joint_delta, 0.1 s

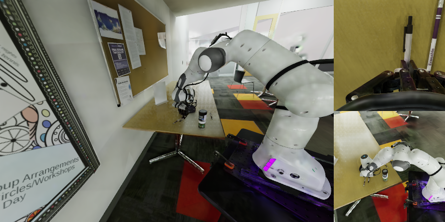R joints 2 54 -19 -94 24 145 56, 642 -185 36, 0 -1 -100, 100 6 0, 9. Camera 58 556 590, 66 -60 -45, -69 -72 -7

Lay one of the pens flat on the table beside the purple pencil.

R495517507515510501505491
